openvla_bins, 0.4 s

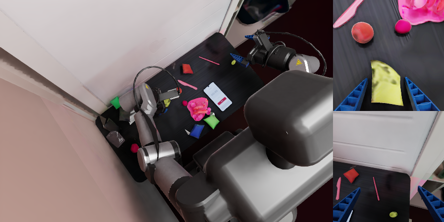R 315 -276 1112, -64 -41 65, 63 -76 15, 101. L -13 -39 1251, 39 3 92, 30 94 -16, 63. Camera 1243, 0 -16 -99

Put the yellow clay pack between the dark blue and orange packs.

128 128 128 128 128 128 255 128 128 128 128 128 128 15
